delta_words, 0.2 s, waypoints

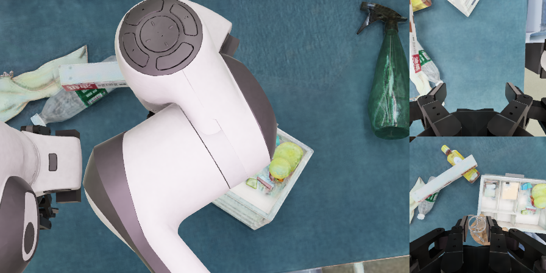R -36 715 209, 0 99 12, 89 5 -46, 26. L -236 795 109, 1 100 4, 6 4 -100, 85. Camera 1110, 0 98 22, 100 0 0

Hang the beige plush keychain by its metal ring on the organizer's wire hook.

R left 8 down 1 near 21 tipaway 1 cw 4 tipleft 1 close 26
